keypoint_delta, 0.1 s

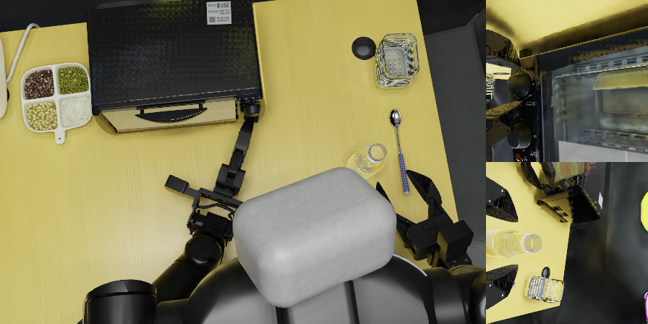R 295 1127 169, -34 42 84, 93 0 37, 59. L 15 1272 318, 31 8 95, 6 -100 6, 47. Camera 1339, 0 98 18, 100 0 0

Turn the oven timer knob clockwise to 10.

R500500500496500498504500502 L500500500500504500500495500
